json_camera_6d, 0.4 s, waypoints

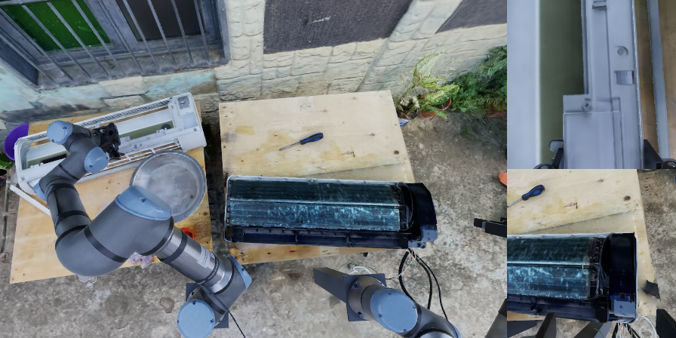R 621 139 721, -23 -6 97, 97 3 23, 87. L -568 -92 1158, 13 8 99, 30 95 -12, 68. Camera 1143, 0 -27 -96
{"right": {"position": [0.621, 0.139, 0.721], "rotation": [0.039, -0.998, -0.053, 0.972, 0.025, 0.234], "gripper": 0.087}, "left": {"position": [-0.568, -0.092, 1.158], "rotation": [0.944, -0.315, -0.103, 0.303, 0.946, -0.116], "gripper": 0.068}}

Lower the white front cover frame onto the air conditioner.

{"right": {"position": [0.621, 0.139, 0.721], "rotation": [0.039, -0.998, -0.052, 0.972, 0.026, 0.235], "gripper": 0.087}, "left": {"position": [-0.568, -0.095, 1.154], "rotation": [0.943, -0.315, -0.104, 0.303, 0.946, -0.116], "gripper": 0.027}}
